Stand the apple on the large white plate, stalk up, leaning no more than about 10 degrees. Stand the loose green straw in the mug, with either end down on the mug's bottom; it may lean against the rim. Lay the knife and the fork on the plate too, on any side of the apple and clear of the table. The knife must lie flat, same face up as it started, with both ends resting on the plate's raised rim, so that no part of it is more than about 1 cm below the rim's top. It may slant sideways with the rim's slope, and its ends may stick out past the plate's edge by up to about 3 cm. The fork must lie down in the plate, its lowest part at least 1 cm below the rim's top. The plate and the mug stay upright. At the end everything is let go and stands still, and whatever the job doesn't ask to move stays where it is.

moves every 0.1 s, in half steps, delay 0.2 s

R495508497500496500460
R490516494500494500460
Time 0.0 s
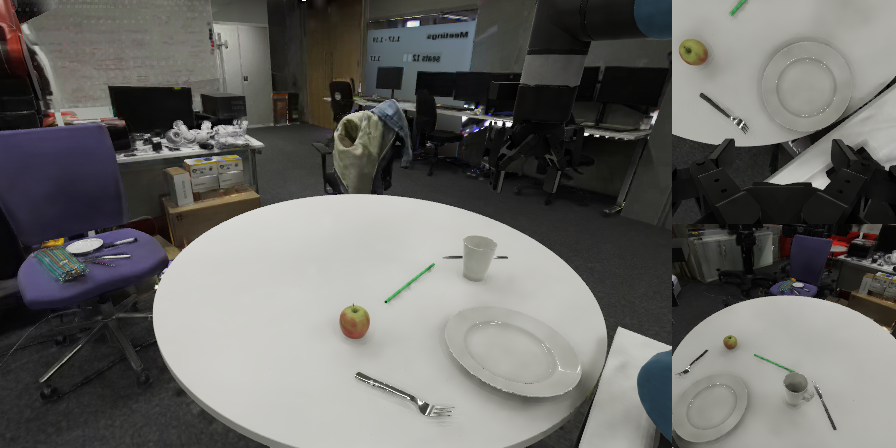C525 R576550388499600499600501510085

R476538485500484500460
R463558476500476500490
R444590464500464498464
R427616454500454498479
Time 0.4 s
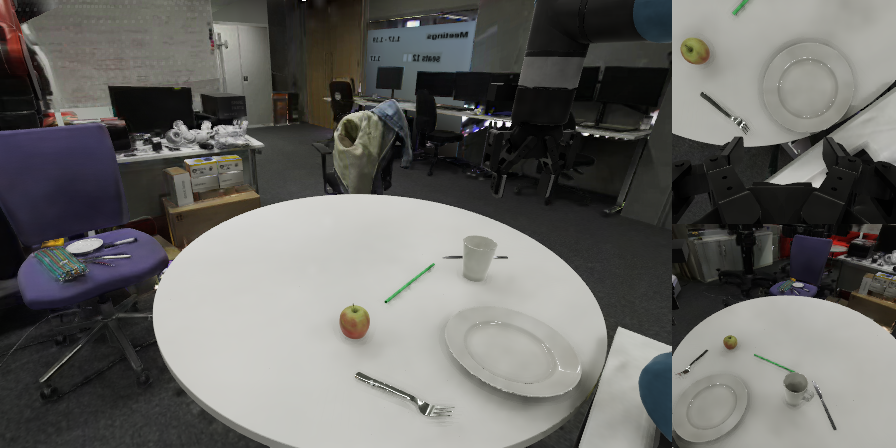C525 R575551387498600499599502511070

R412638445500444498489
R405654439500438498489
R399662434500434498500
R397666433500432498500
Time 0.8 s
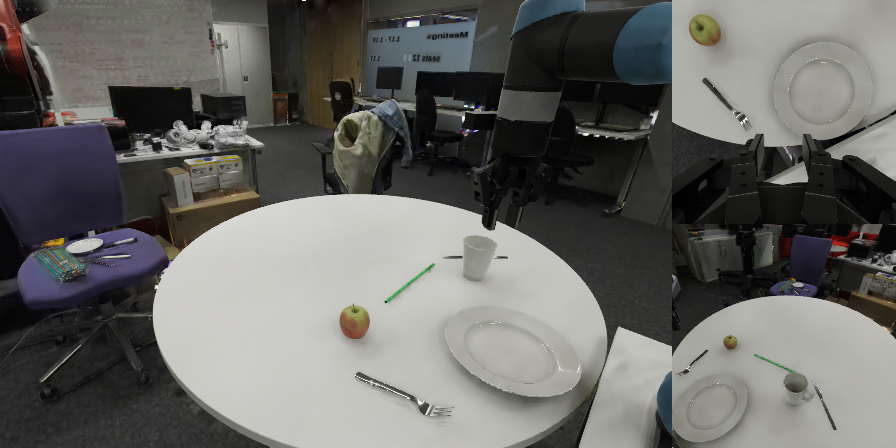C525 R566564383499600499595501530035

R396668431501432498500
R396670429502432500500
R400666430500432500500
R403662431500434500500
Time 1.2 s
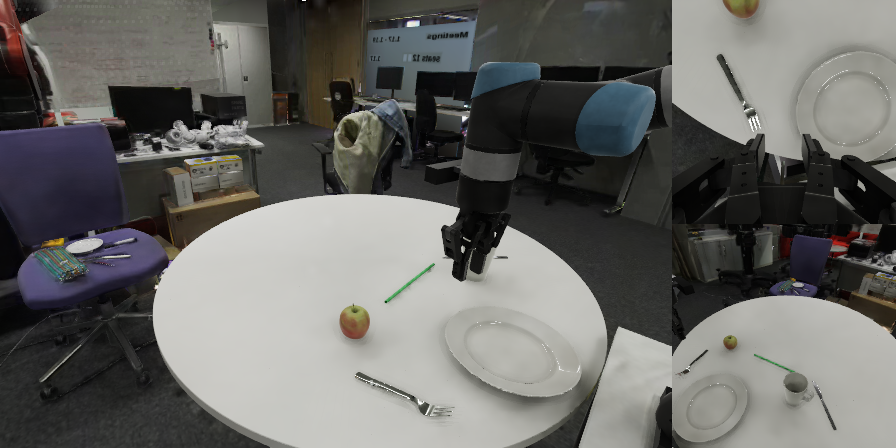C525 R553583376499600500584501555034

R417642438500442498500
R427626446500450498500
R446598456500462498500
R461576466500470498500
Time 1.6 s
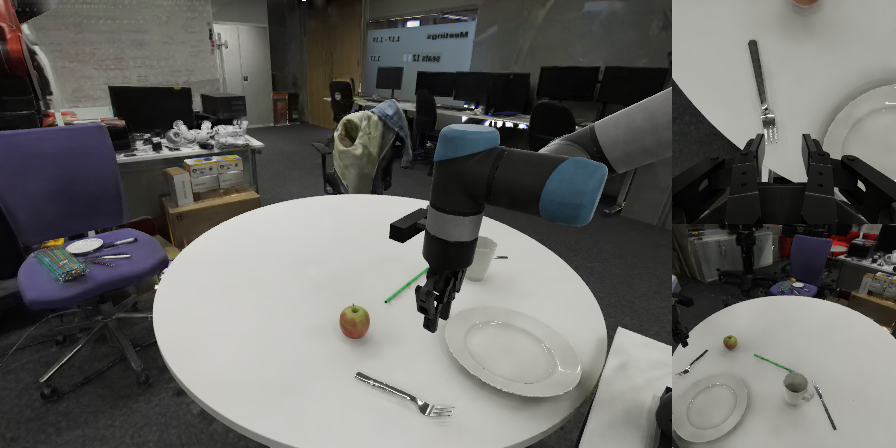C525 R541601368499600500566501575034

R476552477500480498500
R488534484500488498500
R496520491500494498500
R501512494
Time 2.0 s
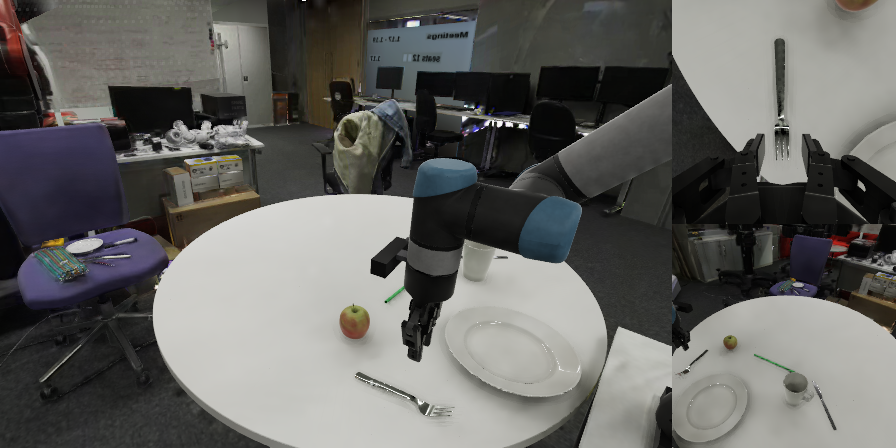C525 R535610364499600500555500583034

R503508495
R503506495
R503506495
R503504497
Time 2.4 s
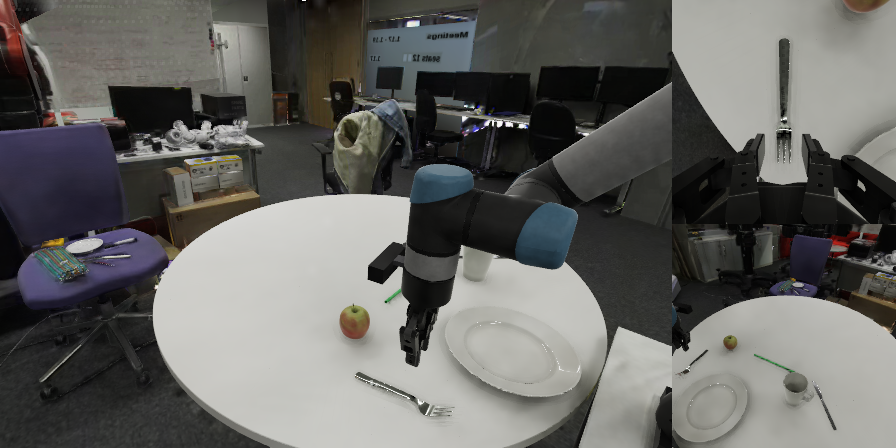C525 R535612364499600500554500584034

R501502498
R502502500
hold
hold
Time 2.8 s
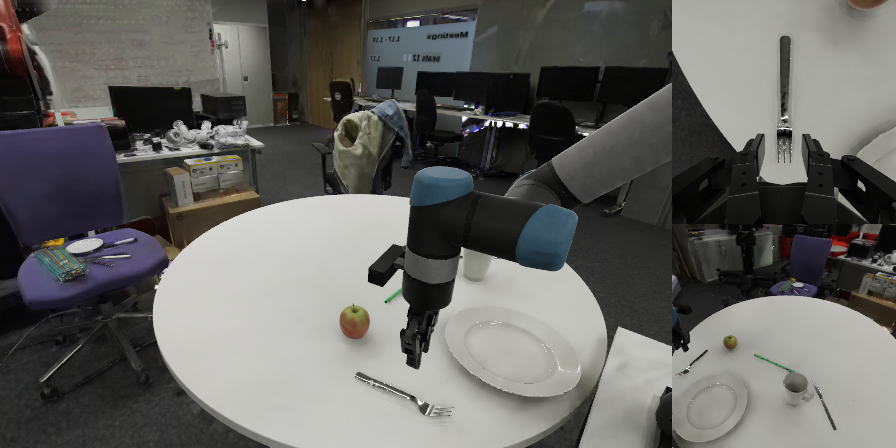C525 R535613363500600500554500584034

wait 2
R495508503
R491520506
R482550513
R476578518
R474604519
R474622519
R481614513
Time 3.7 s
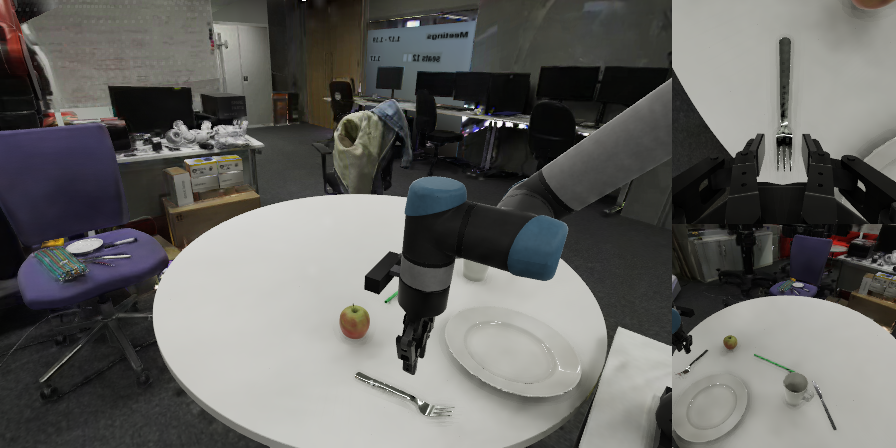C525 R533618364500600500554500584034

R488600509
R493576504
R497558503
R498540500
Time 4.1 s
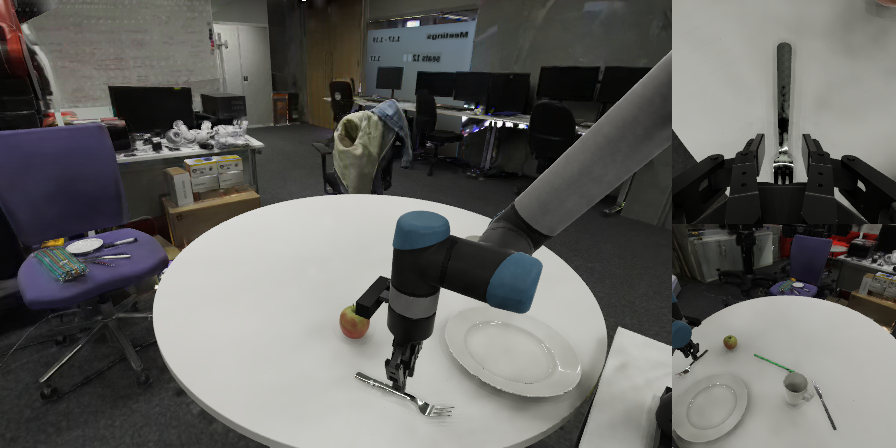C525 R531631366500600500554500584034

R500528500
R500518500
R500510500
R500506500
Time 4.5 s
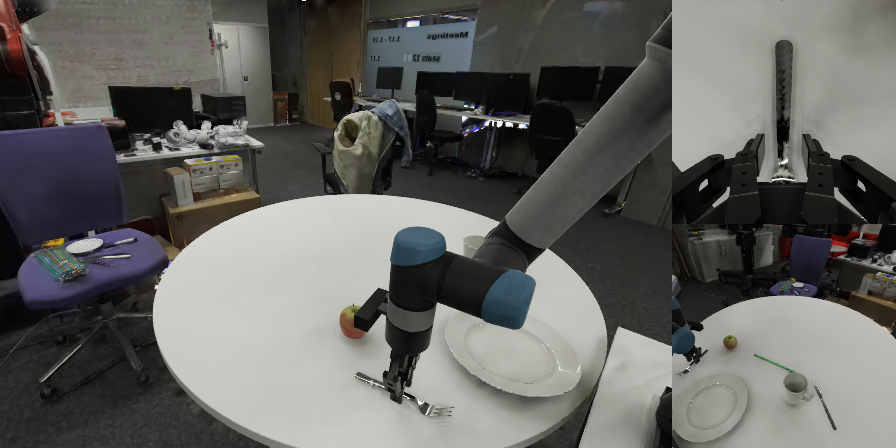C525 R530637367500600500553500584034

hold
hold
hold
R500500500500500500466
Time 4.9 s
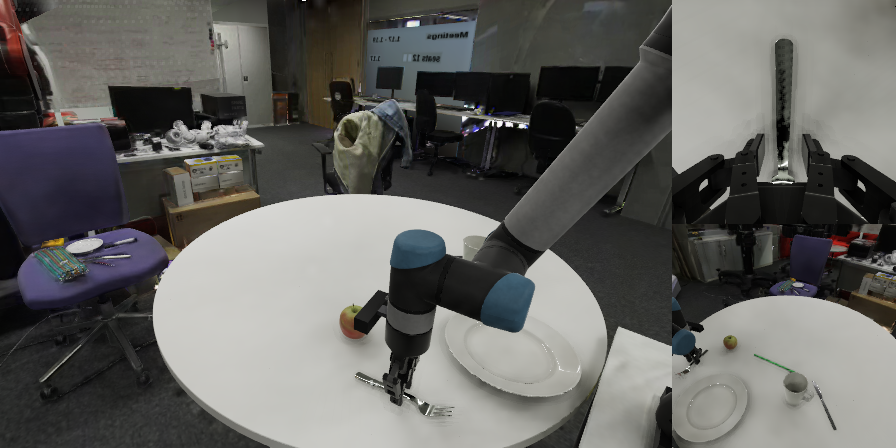C525 R530638366500600500553500584034

R500500500500500500466
R500500500500500500466
hold
R500500500500500500480
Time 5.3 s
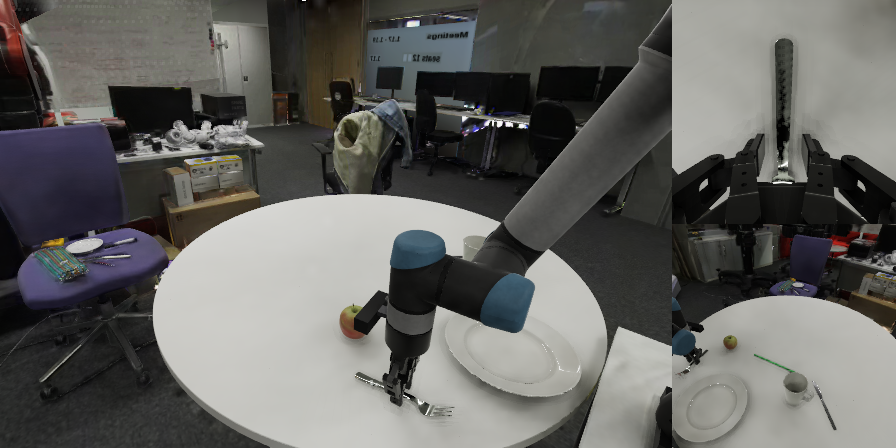C525 R530638366500600500553500584027

R502496500500500500489
R502496500500500500489
R502496500500500500489
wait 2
R500486500
R500474500
R511456503500498502490
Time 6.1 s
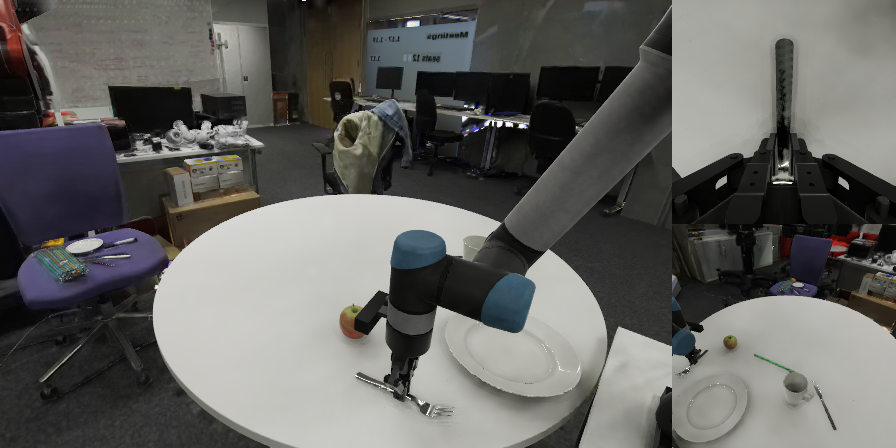C525 R531638366500600500553500584011

R523440509500494502490
R554436518501486504490
R580438526503478505490
R618446535504468507490
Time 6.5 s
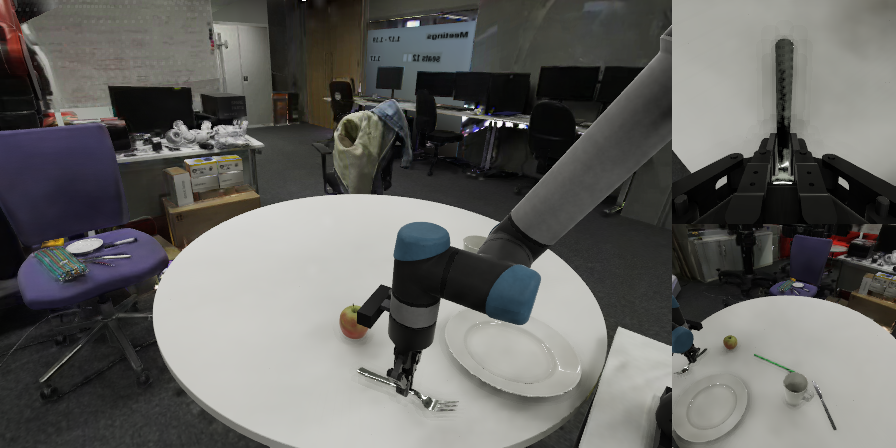C525 R532634367500600500553500585011

R646454542504460509490
R668458547505456511490
R681462550505452513490
R686464551505452513490
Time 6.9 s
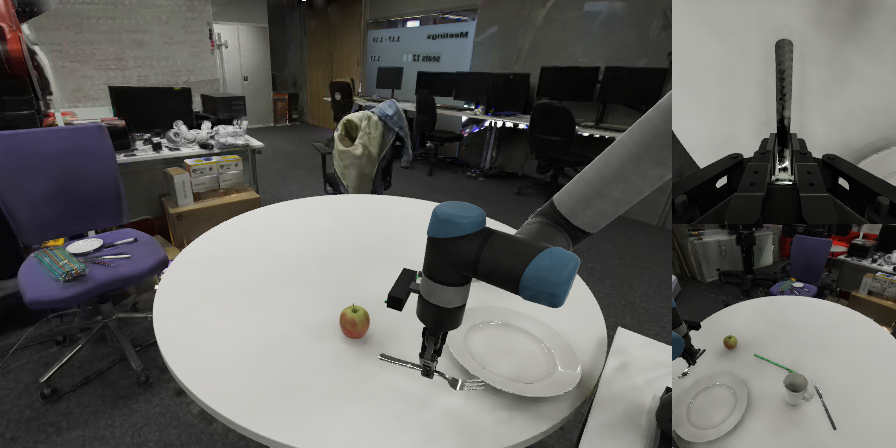C525 R543627370498600501544500590011

R684466552505452513490
R665470544505456511490
R645474538502460510490
R612480530502470508490
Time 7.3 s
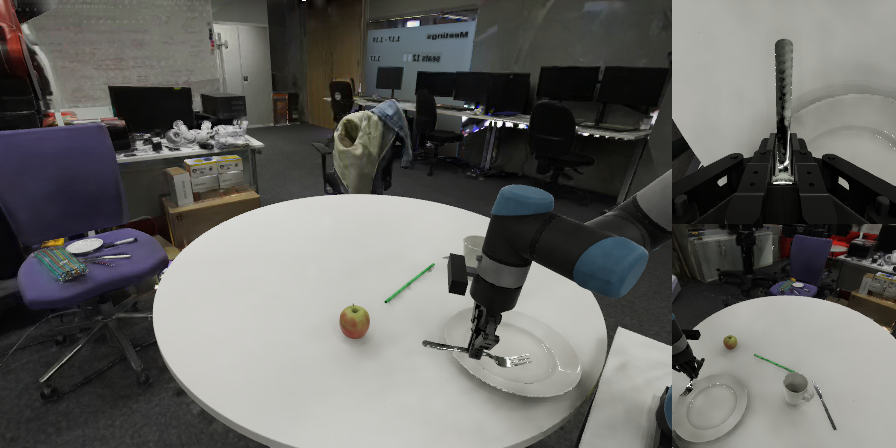C525 R568622377492600501524501597011

R586484522501476506490
R555490515501486504490
R533494508501490504490
R516496506
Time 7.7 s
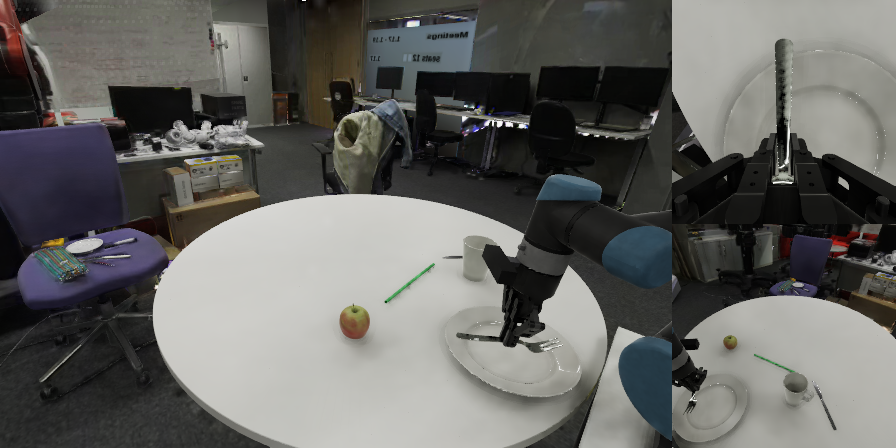C525 R583620381489599500510501600011

R507498504
R503498503
hold
hold
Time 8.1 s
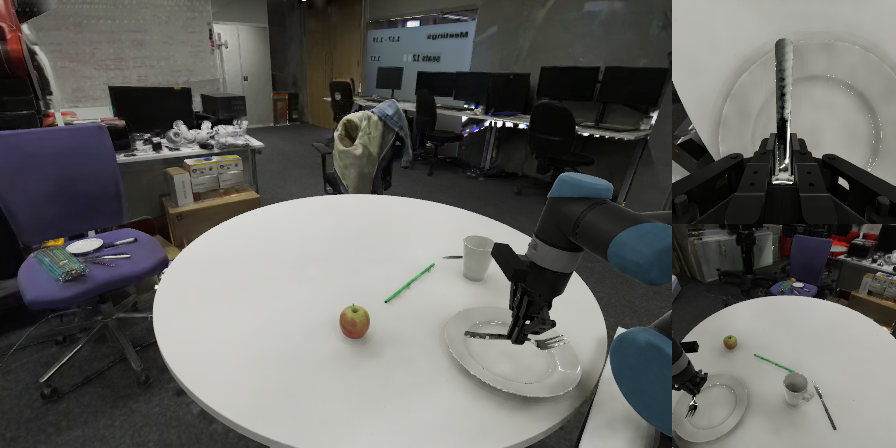C525 R586619381488599500507501600011

hold
R498510500
R498520500
R498542500
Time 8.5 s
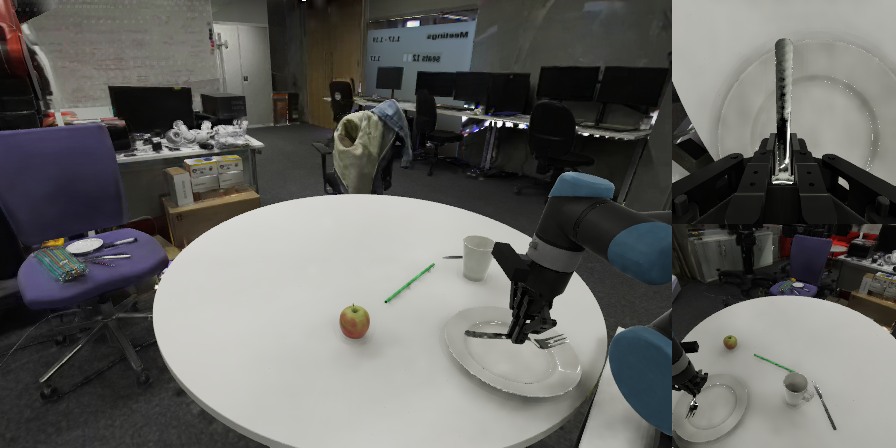C525 R586619382487599500506500600011

R500564500
R500568498
R500568498
R499556496
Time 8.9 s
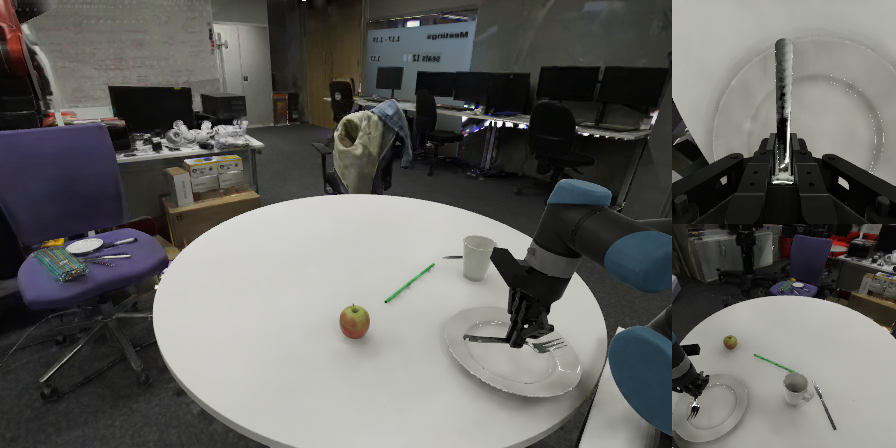C525 R586623382487599501506500600011

R500546498
R500534498
R500526498
R500516498
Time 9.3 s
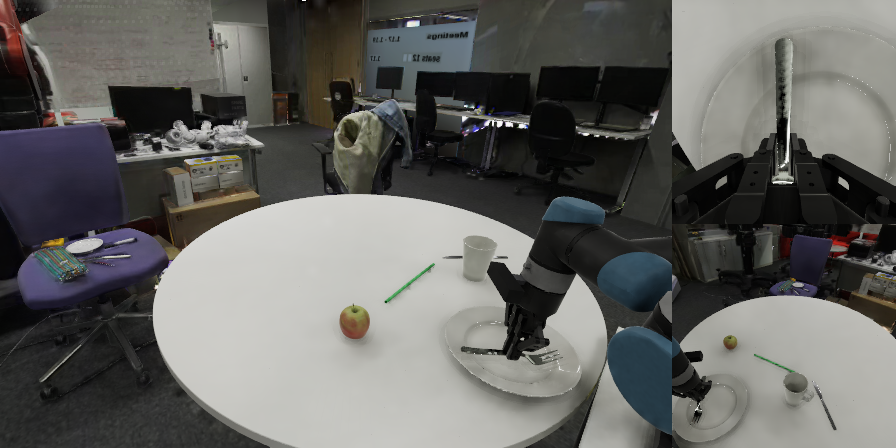C525 R586630382487599501506500600011

R500510498
R500506498
R500504498
R500504498
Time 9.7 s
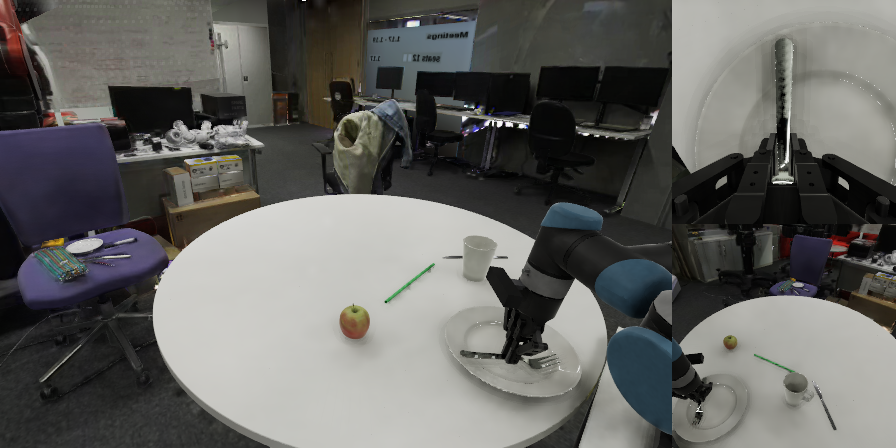C525 R586632382487599501506500600011

hold
hold
hold
R500500498500502500523
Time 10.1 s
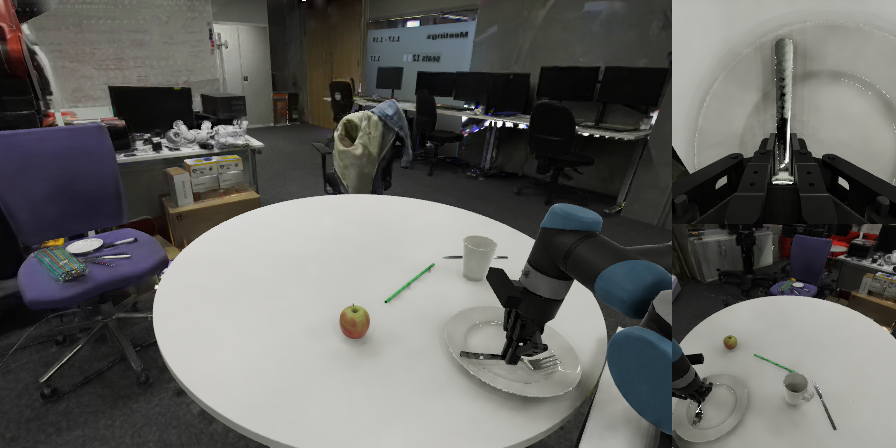C525 R586632382487599501506500600011

R500500500500500500523
R500500500500500500523
R500500500500500500523
R500500500500500500513
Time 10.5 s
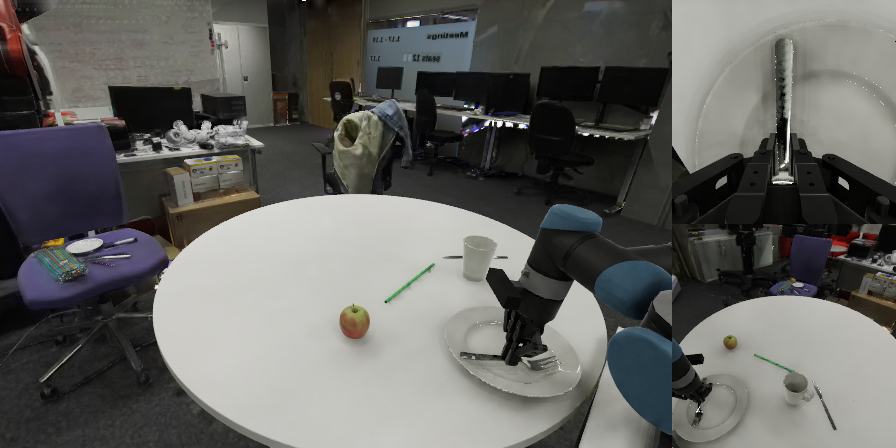C525 R586633382487599500507500600016

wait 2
R500488500
R500476500
R501450504
R502426510
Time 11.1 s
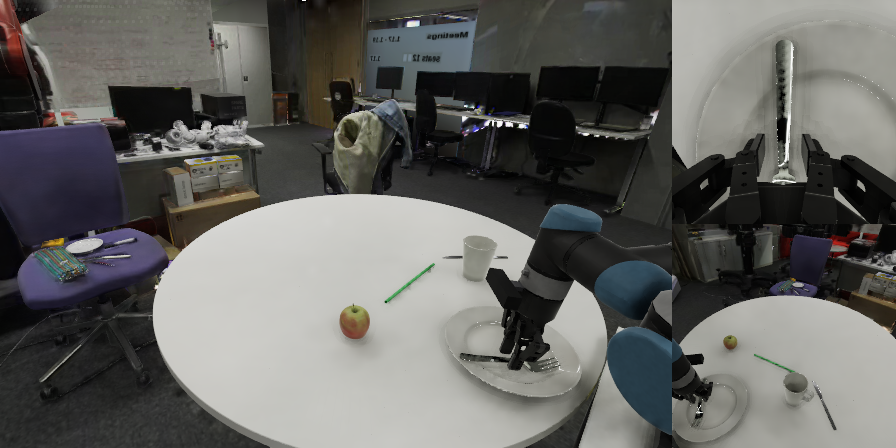C525 R586632381487599500507501600034

R507412529
R511404547501500498500
R521408575
R526414599501498496500
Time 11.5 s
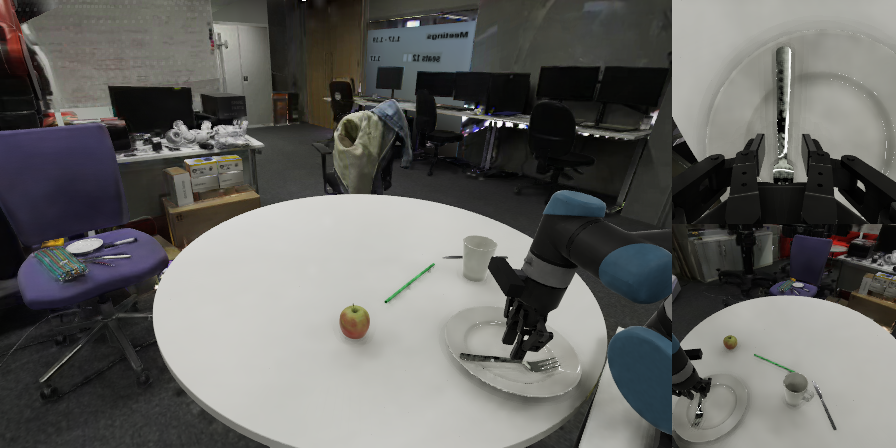C525 R586625382487599500507501600034

R536424631
R542432654501498496500
R550442677501498494500
R553450691501498494500
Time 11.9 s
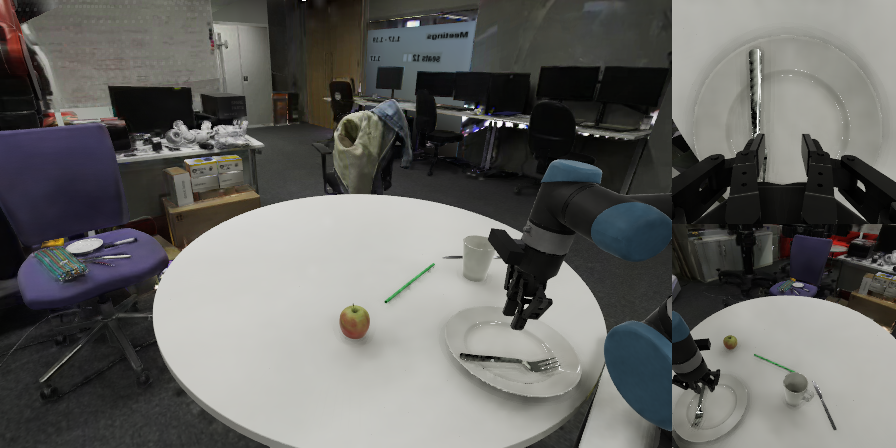C525 R589615393489599500506501600034

R557456700501498494500
R558458704501498494500
R561460705501498494500
R561460705501498494500
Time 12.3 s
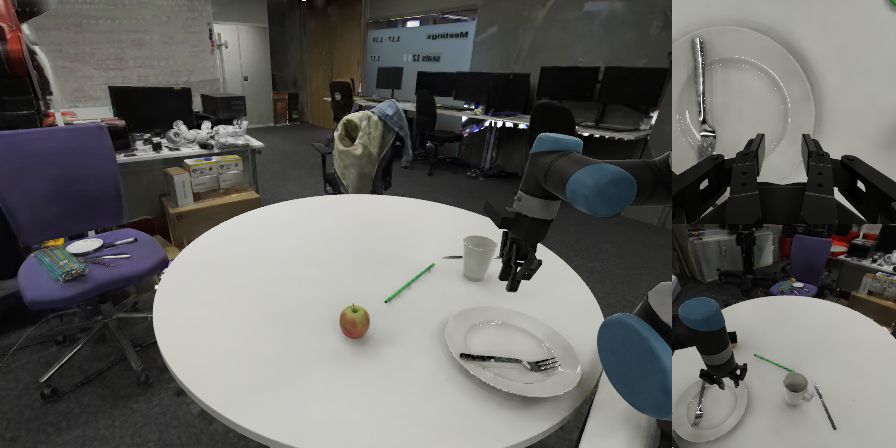C525 R594609415491600500505500600034

R561462707501498494500
R561462707501496494500
R559462708500496492500
R559462708498496492500
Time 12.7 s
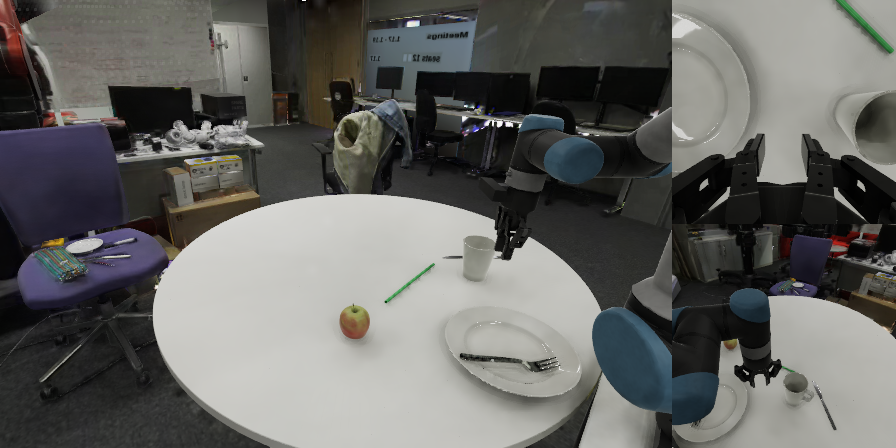C525 R601604440494600500504500600034

R558464702498498492500
R559468698499498494500
R555482682
R551494667501498496500
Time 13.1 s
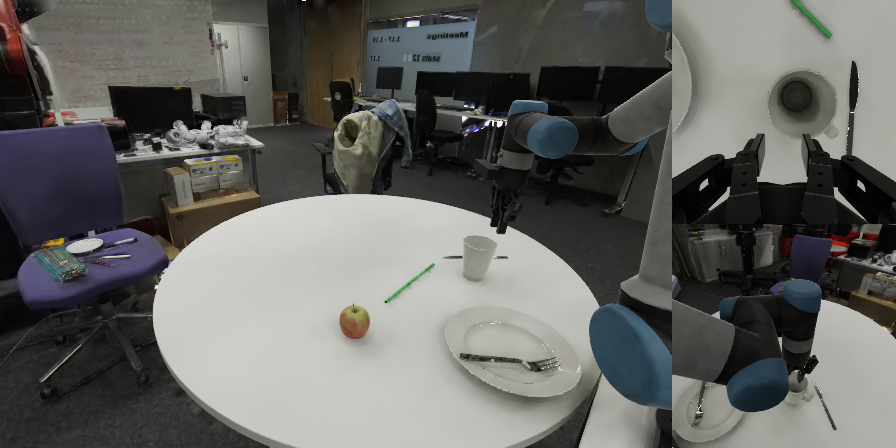C525 R607600461496600500503500600034

R542516638
R536534615
R526558582499500496500
R520576557
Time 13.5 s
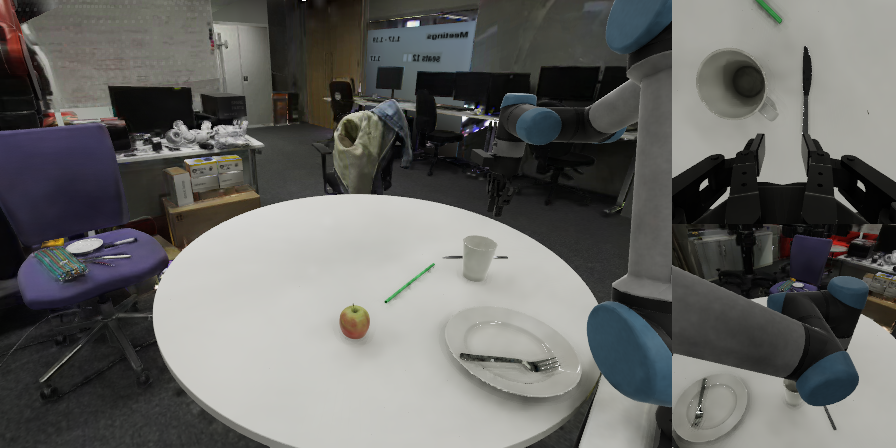C525 R613599485499600500502500600034

R513576536
R509572520
R507550513
R506532507
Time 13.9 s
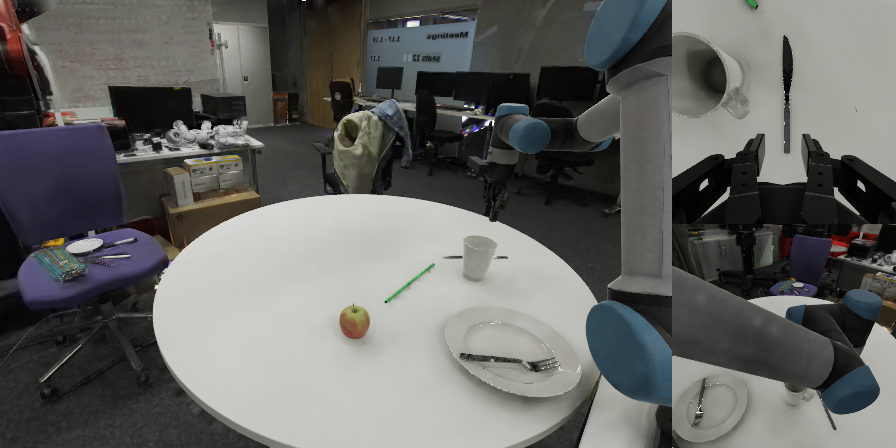C525 R615607492500600500502500600034

R505518503
R504510501
R504506501
R504504501
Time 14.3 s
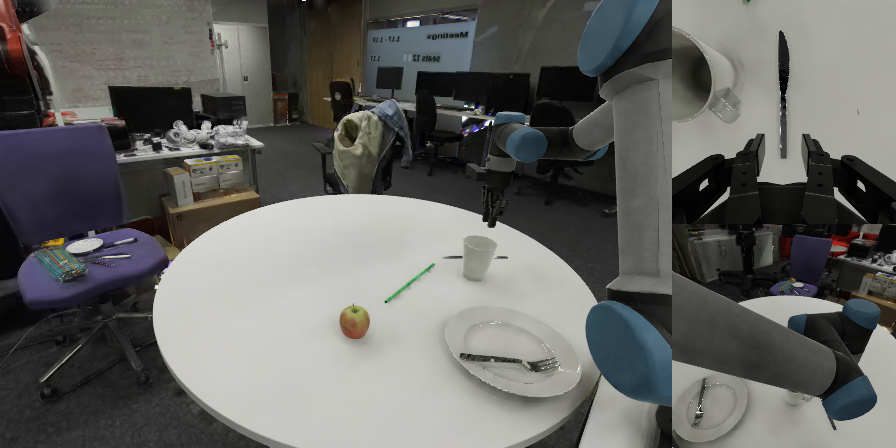C525 R616611493500600500502500600034

R504504499
hold
hold
hold
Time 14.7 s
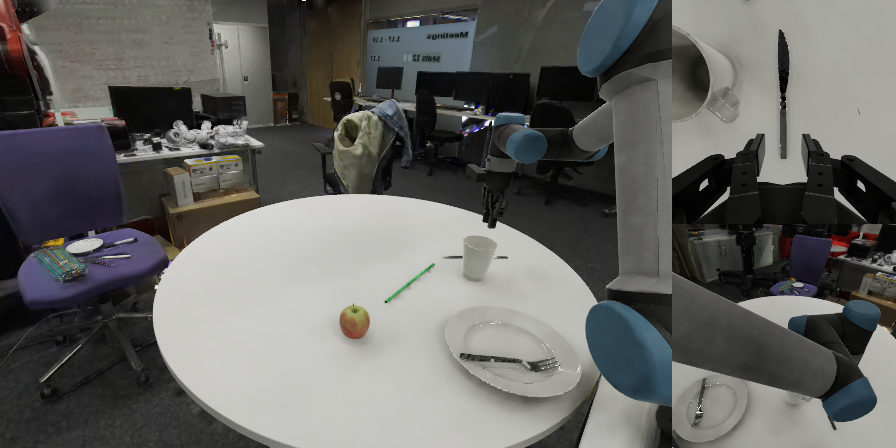C525 R616612494500600500502500600034

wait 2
R504510501
R508520500
R522552499
R534582498
R539610499
R541628498
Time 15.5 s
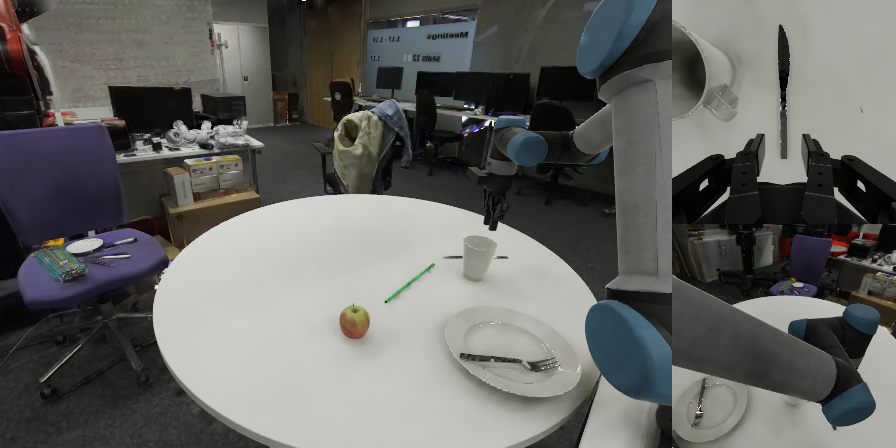C525 R618615493500600500502500600034

R531620499
R520608499
R512582499
R506562499
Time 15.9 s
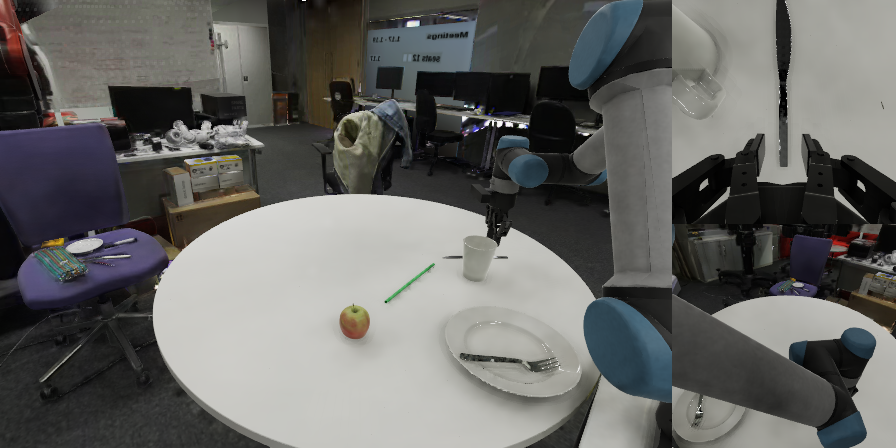C525 R622628493500600500502500600034

R502544500
R502530500
R500518500
R500510500
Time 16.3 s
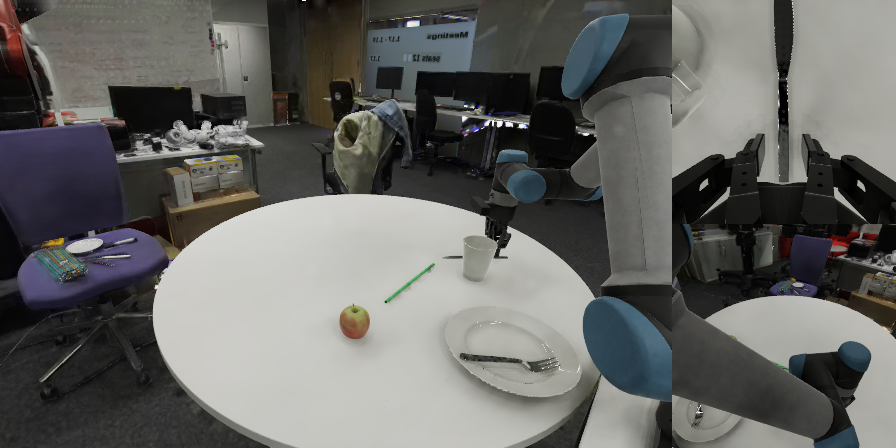C525 R623637493500600500502500600034

R500506500
hold
hold
hold
